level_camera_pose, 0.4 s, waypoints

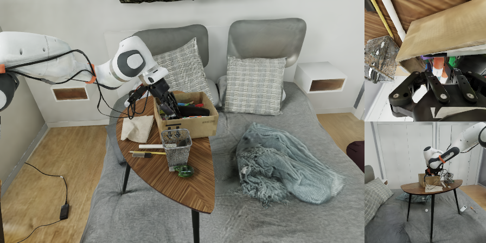R -19 566 832, 51 83 -22, 18 15 97, 36. Camera 652, 0 58 82, 100 0 0
R495642458551583478518515597036

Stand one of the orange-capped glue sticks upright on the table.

R497646458552583480515514598036
